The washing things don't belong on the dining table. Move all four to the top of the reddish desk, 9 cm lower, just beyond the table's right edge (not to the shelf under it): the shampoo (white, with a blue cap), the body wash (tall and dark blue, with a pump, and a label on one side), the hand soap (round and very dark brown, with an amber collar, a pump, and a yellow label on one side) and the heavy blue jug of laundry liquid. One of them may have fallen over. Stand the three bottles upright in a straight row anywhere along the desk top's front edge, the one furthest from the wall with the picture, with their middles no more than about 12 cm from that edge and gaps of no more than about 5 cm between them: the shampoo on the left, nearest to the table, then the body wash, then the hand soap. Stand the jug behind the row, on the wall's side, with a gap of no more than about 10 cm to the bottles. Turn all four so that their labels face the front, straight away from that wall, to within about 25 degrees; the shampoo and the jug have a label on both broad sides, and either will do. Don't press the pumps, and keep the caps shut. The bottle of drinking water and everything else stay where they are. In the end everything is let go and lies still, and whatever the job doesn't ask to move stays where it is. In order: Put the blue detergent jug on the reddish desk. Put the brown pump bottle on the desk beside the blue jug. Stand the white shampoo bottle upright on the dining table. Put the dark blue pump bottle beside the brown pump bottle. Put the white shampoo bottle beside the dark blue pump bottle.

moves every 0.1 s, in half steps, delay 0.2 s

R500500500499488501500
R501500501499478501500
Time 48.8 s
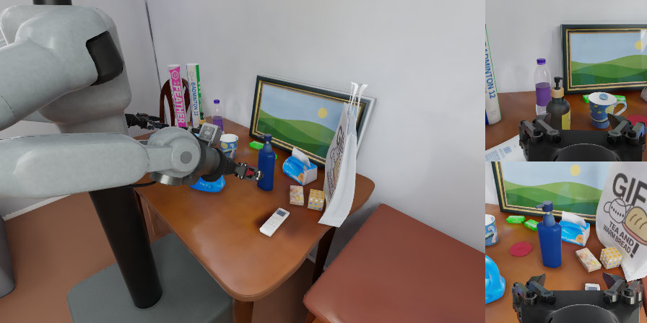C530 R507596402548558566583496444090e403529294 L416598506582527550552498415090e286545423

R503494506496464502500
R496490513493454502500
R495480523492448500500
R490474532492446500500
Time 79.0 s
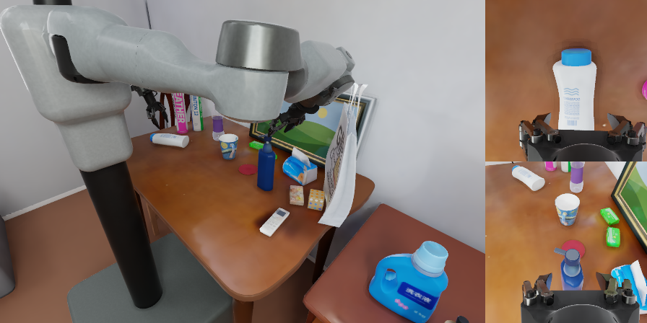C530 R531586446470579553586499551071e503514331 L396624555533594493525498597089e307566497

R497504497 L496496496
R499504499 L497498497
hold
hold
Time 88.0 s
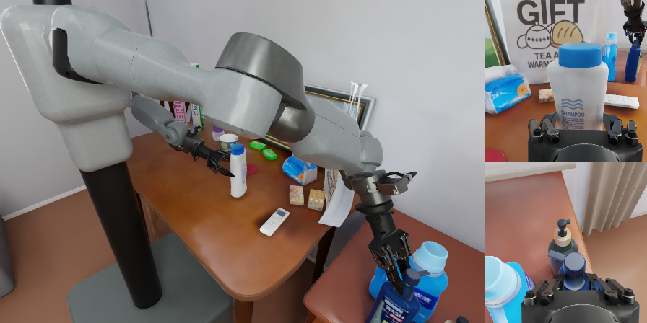C530 R589625329530579447414499449033e501518328 L497625448586533461459499409071e365566522

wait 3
R500500500500500500539 L500500500500500500518
R500500500500500500539 L500500500500500500518
R499500501500500500534 L500500500500500500516
R497500503500500500514 L497506503500500503505
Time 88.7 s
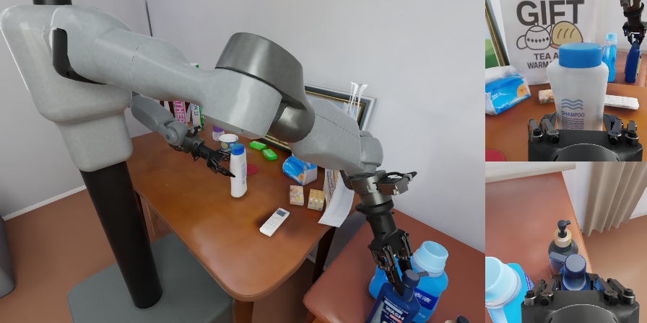C530 R589625329530579447414499449047e501518328 L498625448586533461458499409078e365566522

R489482515 L475496512
R483464528 L453486522
R482460535503496500500 L429474538500506500500
R483462536 L416464545500510500500
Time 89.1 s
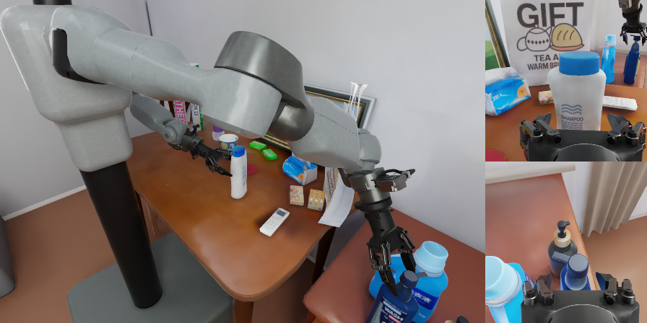C530 R588622331530579446414499449070e501517327 L495623449586533461458499409088e362564523

R471470547499482499500 L420452570501518501500
R463478567496468496500 L424442577501526501500
R447488582496458496518 L444436603503524500500e425426526
R441494585494452497518 L451436607501522501500e436438514
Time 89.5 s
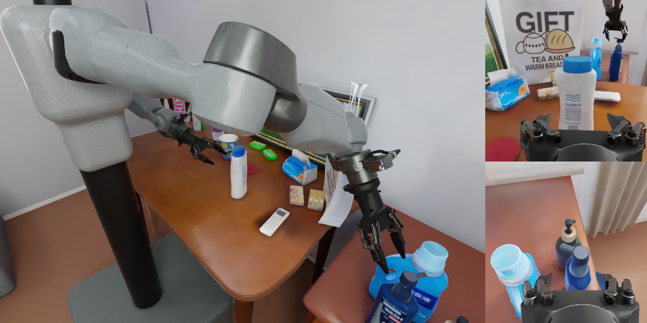C530 R584615340537578449419500441070e498515323 L478615460580533451448499414088e347552531

R437498586496450496513 L465440612503518503500
R436502585494450495500 L474442612504518501500
R433504579494450495500 L483454587504514501500
R431506581496448496500 L488470573504508501500
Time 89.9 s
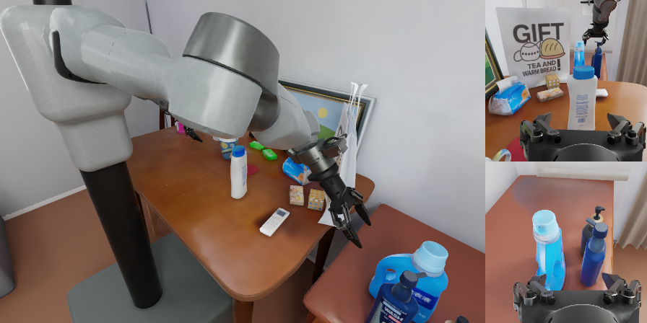C530 R575613358556574462444500417088e494513318 L468602479570535437434498425088e336539535

R427508577497450494500 L492486536
R425510573497450492500 L499498518
R417514567497450492500 Le496508496
R408516562498452493500
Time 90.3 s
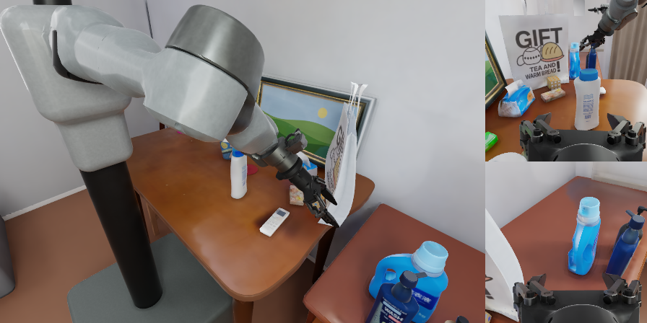C530 R563612375571568484478501402088e490511313 L466596490566536434429500429088e334534536

R392516553498452493500
R382516543498452493500
R373514538498452496500
R373506535500452497500
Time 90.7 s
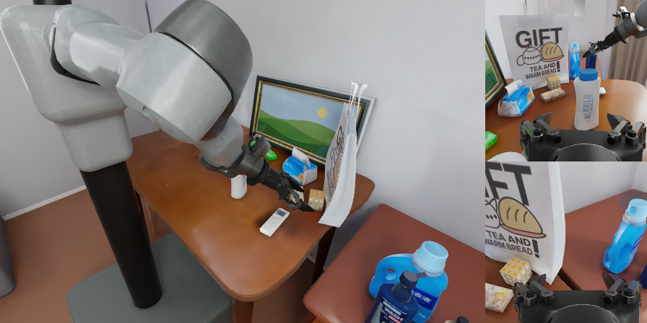C530 R546612390578561512515500401088e486509310 L466597490566536434429500429088e334535536

R376498538503452494500
R383494539504454493500
R386494547505454491500
R392490553507456490500
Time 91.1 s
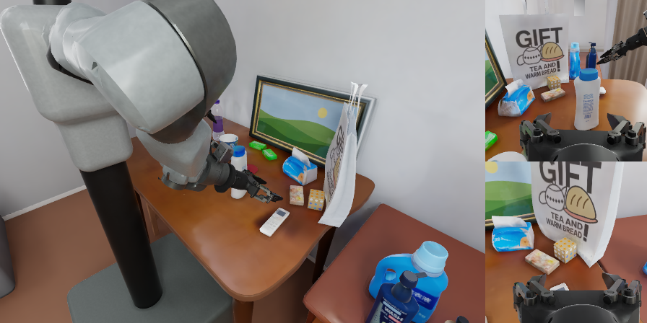C530 R525611399574556538546500411088e482505307 L466597490566536434429500429088e334535536

R394490560509454490500
R397488568512454492500
R408494568512456492500
R417492573512458492500
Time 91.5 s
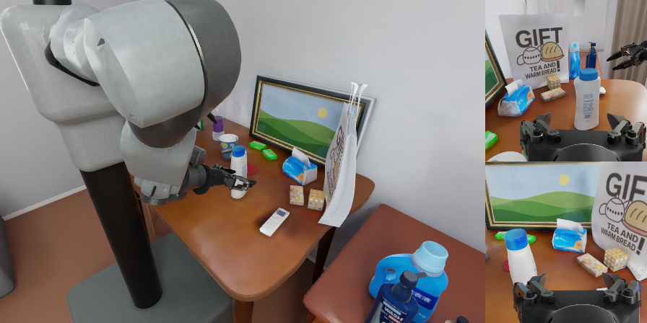C530 R501607414558544568576499435088e483506308 L466597490566536434429500429088e334535536

R446500565510470495500
R471506555507482498500
R490504534504492498500
R495500514
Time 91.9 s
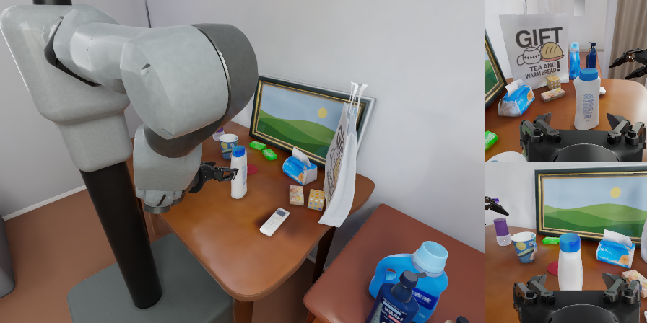C530 R488606427541536584590500456088e487510311 L466597490566536434429500429088e334535536

hold
hold
hold
R518508516
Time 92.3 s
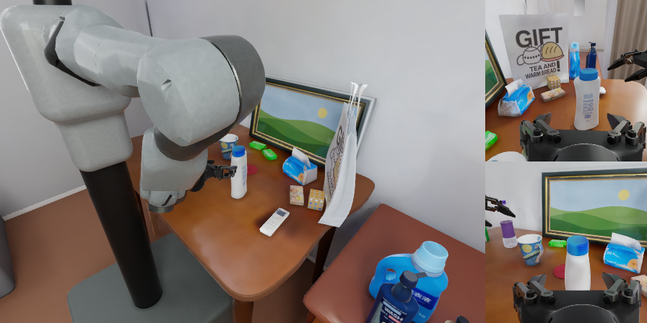C530 R487606430539535585591500458088e490513314 L466597490566536434429500429088e334535536

R534514531
R539518558
R537524575
R527520574
R521514563
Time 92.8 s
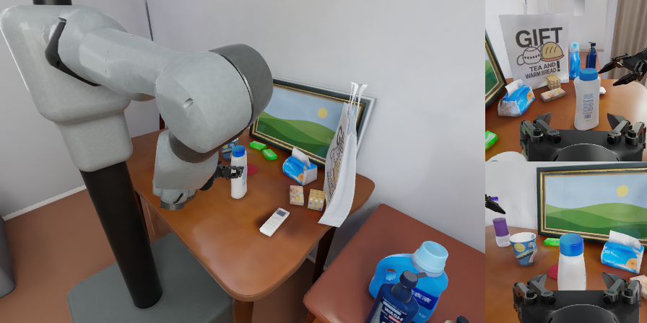C530 R493610437540536584590500457088e493517317 L466597490566536434429500429088e334535536

R515510540500498500460
R510506528500498500460
R505502515500500500460
R500500508501500501460
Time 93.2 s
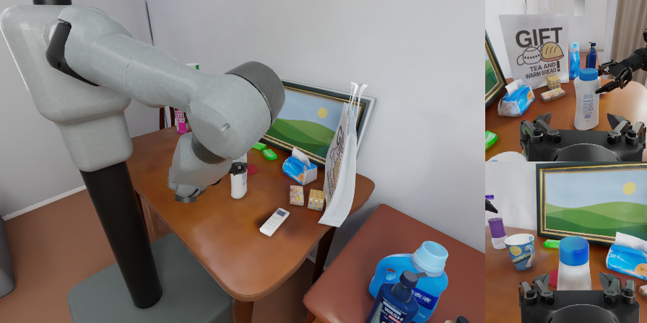C530 R497613447539535585591500458068e498523325 L466597490566536434429500429088e334535536

R500500503501500501460
R500500503500500500460
R500500503500500500460
hold
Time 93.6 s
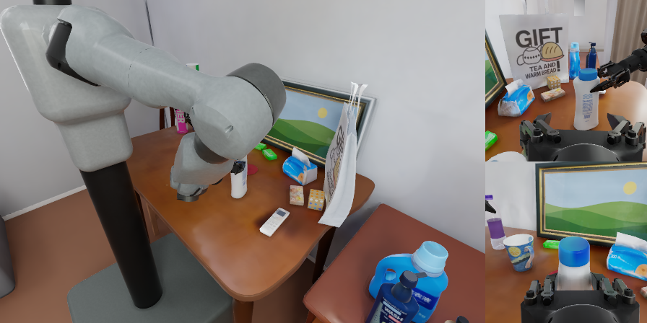C530 R498614448539535585591500458051e499523326 L466597490566536434429500429088e334535536

R499488501
R499476501
R501456501
R504438504
R506432505
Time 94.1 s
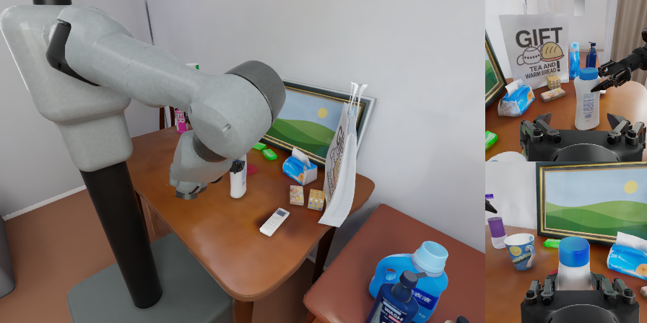C530 R497612448539537585591500458051e498522324 L466597490566536434429500429088e334535536

R504432504
R506456503
R506476503
R503490503
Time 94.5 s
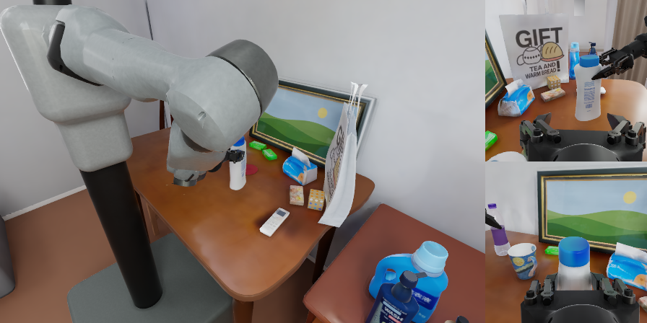C530 R497602448539537585591500458051e494517319 L466597490566536434429500429088e334535536

R502490504
R502490504
R502490504
R502492504
R500494503
R501496501
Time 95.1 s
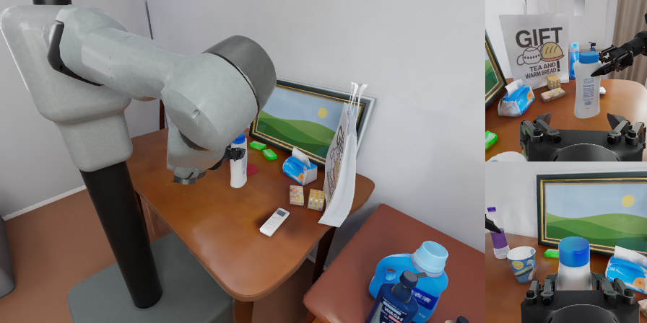C530 R498601448539536585591500458051e494516318 L466597490566536434429500429088e334535536

hold
hold
hold
hold
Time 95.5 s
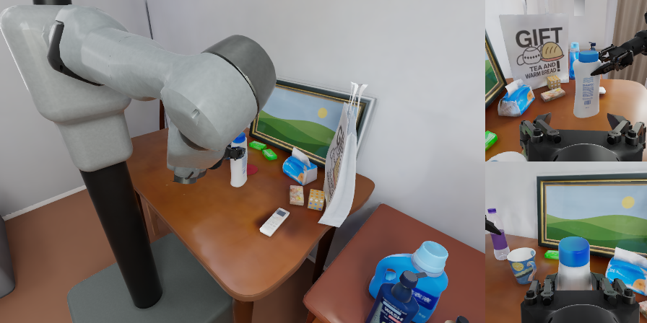C530 R498600448539536585591500458051e493515317 L466597490566536434429500429088e334535536

R505494474
R511488450
R516484409499506499490
R513482382497510500490
R504486365496512502490
R498486360497514500490
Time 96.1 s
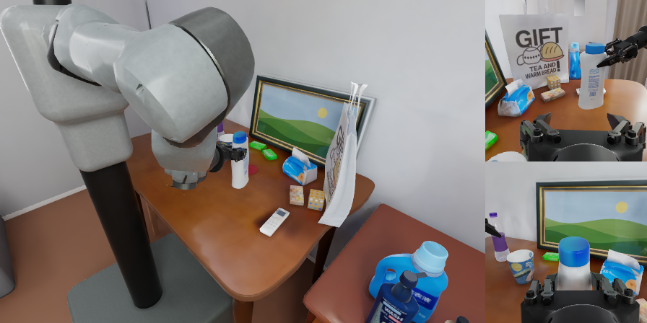C530 R499596438539534586591500458051e484507309 L466597490566536434429500429088e334535536

R485494356496516502490
R478498355494518503490e384428461
R477506359494522503490e381446464
R485508362497528500490
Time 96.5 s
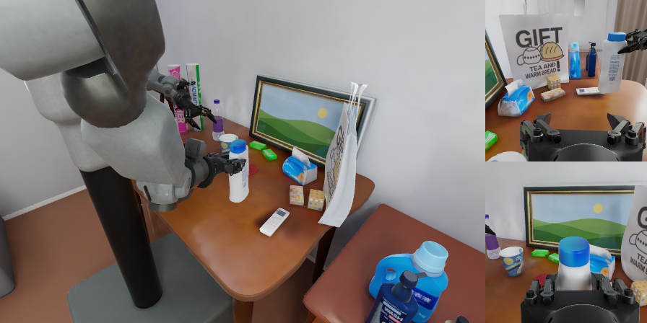C530 R497592412546534582587500452051e465492299 L466597490566536434429500429088e334535536

R494518362497538500490
R501528360499544501490e316512473
R519522376500552500490e321528482
R535518388500558500490
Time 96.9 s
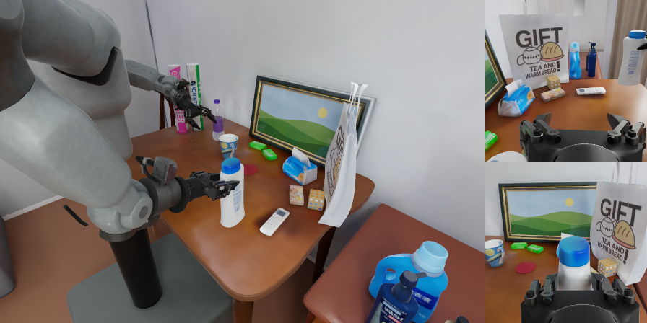C530 R493594386560535572577500436051e441486293 L466597490566536434429500429088e334535536

R541508413500558500490
R542504433501554501490e368560514
R557500452503554500490e368590517
R574498451503558497490
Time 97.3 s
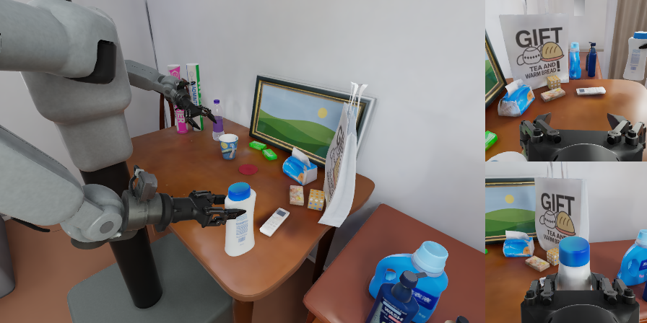C530 R500598366582536544547499412051e414494291 L466597490566536434429500429088e334535536

R586504468506554497490
R593514482506550497490
R599518493504544496490e517684526
R599520498506538497490e536682541
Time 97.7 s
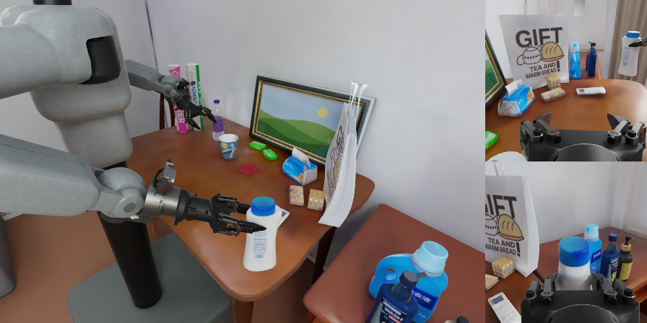C530 R515600355593537508509498400051e400516294 L466597490566536434429500429088e334535536

R598524497506536497490
R598528497503536497490
R599534501503536497490
R602534504503534497490
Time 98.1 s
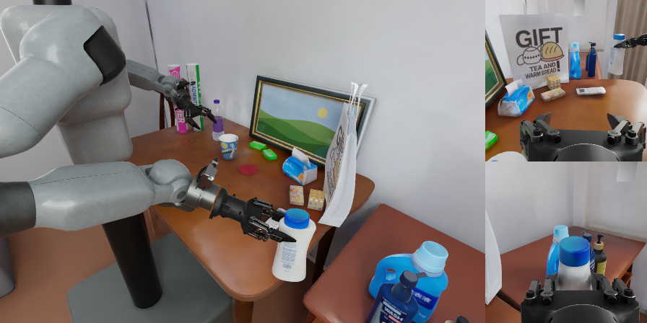C530 R533606351591536481480499402051e407550302 L466597490566536434429500429088e334535536

R605540504501534499490
R608544501501534499490
R606552502501534499490e587598636
R602558501501534499490e586582646
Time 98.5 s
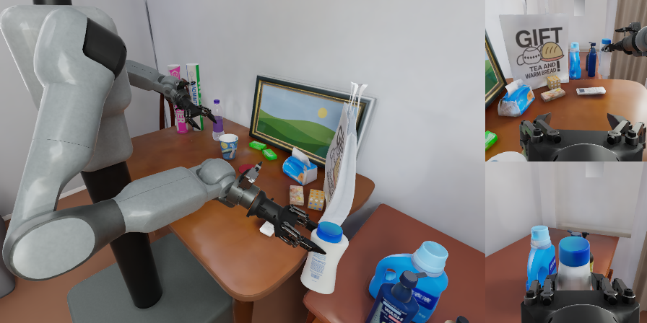C530 R553614349583535458455499411051e424576320 L466597490566536434429500429088e334535536

R571564503503526500490
R548556504501516501490
R523548505499506501490
R509540505e499514537
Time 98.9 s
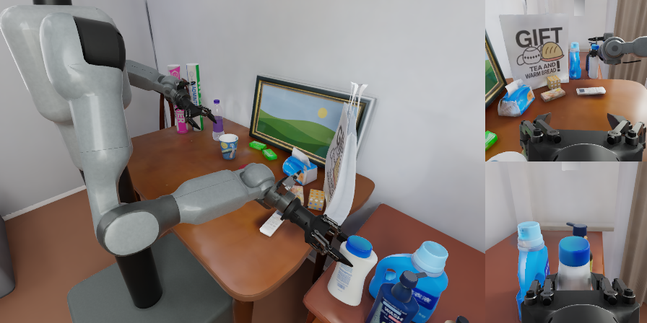C530 R570625348573535442438501422051e439589342 L466597490566536434429500429088e334535536

R500532503e488512527
R494530500
R499514501
hold
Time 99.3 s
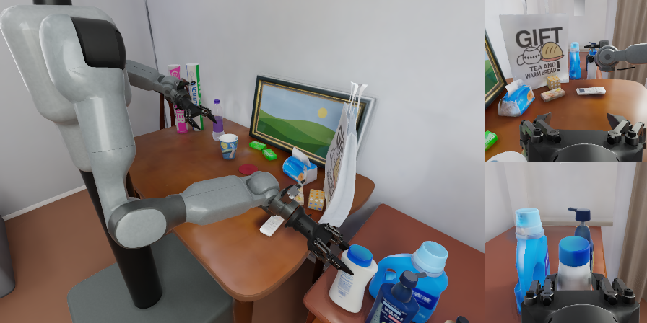C530 R572633349572535441436501423051e440592349 L466597490566536434429500429088e334535536

hold
hold
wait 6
R500498500500500500539
R500498500500500500539
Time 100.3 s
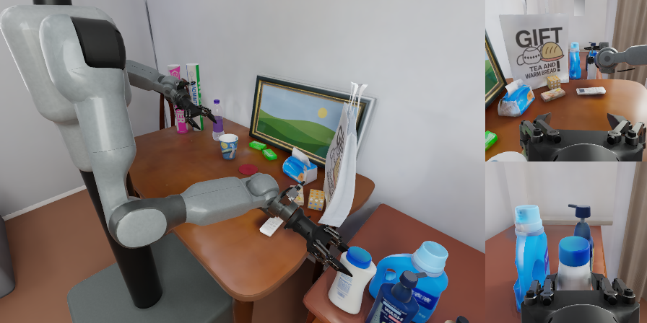C530 R572634349572535441436500423051e440592349 L466597490566536434429500429088e334535536

R500500500501500501533
R496508499500502503514
R482498511
R467488524
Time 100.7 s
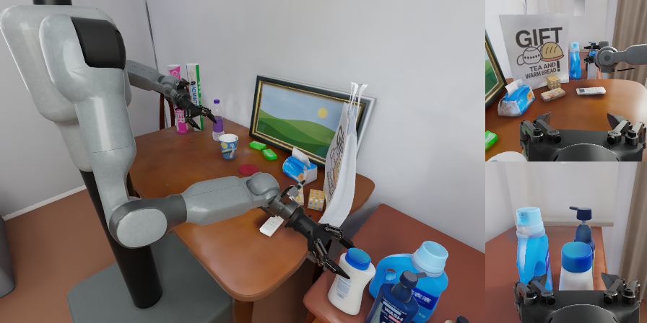C530 R572633349573534441437500423087e440592349 L466597490566536434429500429088e334535536

R447474546
R432466554
R432456557
R437450554e449510523
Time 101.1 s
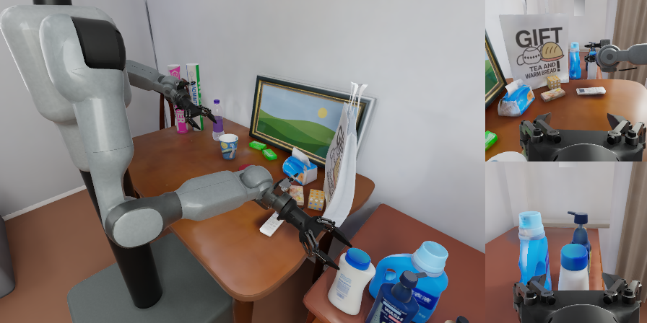C530 R565628354572534439436500423088e437592350 L466597490566536434429500429088e334535536

R454456542e457508526
R462470530
R478486512
R490498507
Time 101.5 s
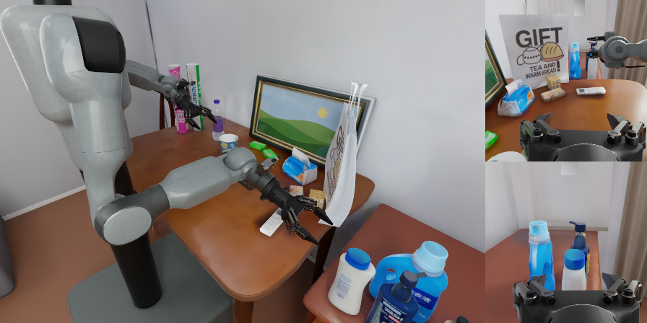C530 R555618363572534440436500423088e429594354 L466597490566536434429500429088e334535536

R494504500
R496504502
R496504502
R496504502
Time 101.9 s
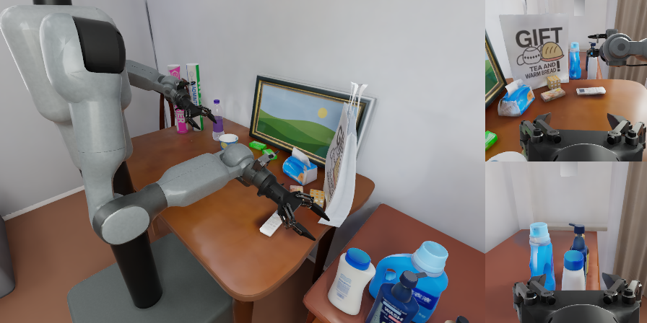C530 R553617364572534440436500423088e428594354 L466597490566536434429500429088e334535536

hold
hold
hold
hold
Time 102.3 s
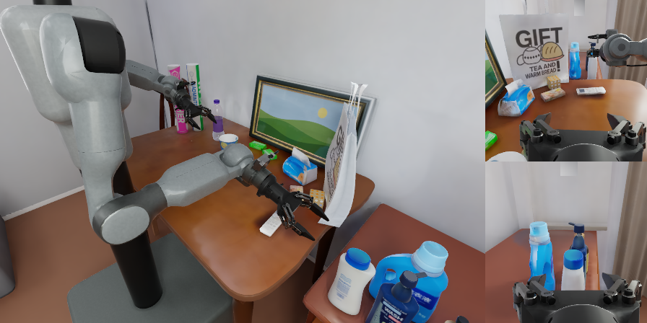C530 R553617365572535440436500423088e428594354 L466597490566536434429500429088e334535536

hold
hold
hold
hold
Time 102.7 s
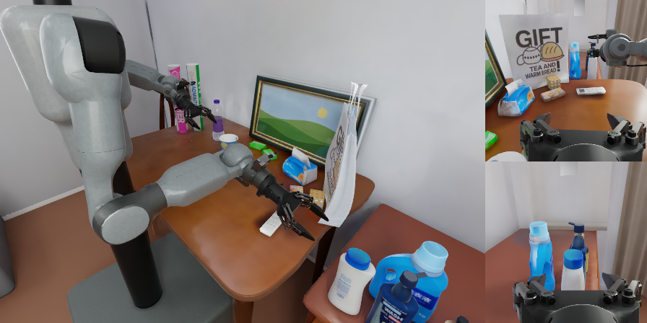C530 R553617365572535440436500423088e428594354 L466597490566536434429500429088e334535536

hold
hold
hold
hold
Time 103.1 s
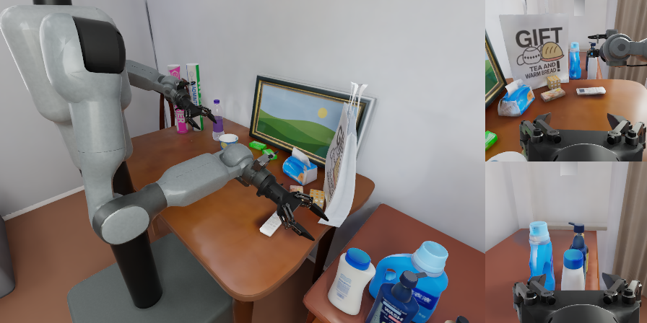C530 R553617365572535440436500423088e428594354 L466597490566536434429500429088e334535536

done
